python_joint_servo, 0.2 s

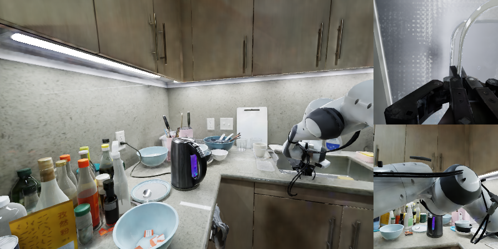R joints -35 67 -25 -77 39 147 72, 435 -626 -103, 9 -18 -98, 56 -81 20, 4. Camera 169 468 426, 80 -59 -15, -60 -80 -4
arm.servo_j([-0.605, 1.163, -0.431, -1.339, 0.679, 2.564, 1.256])
arm.gripper.move(0.004)

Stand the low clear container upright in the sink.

arm.servo_j([-0.633, 1.200, -0.414, -1.282, 0.692, 2.556, 1.253])
arm.gripper.move(0.000)
